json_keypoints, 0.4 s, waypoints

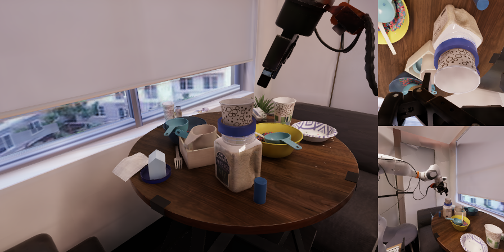R 550 149 280, 38 9 -92, -27 96 -1, 87. Camera 303 626 393, 68 -63 -38, -70 -71 -7
{"arm": {"points": [504.6, 137.7, 390.2, 564.1, 97.3, 280.3, 535.7, 200.5, 279.1]}}

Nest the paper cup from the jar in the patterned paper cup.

{"arm": {"points": [557.1, 142.1, 325.9, 608.6, 110.3, 209.3, 581.1, 213.3, 218.1]}}
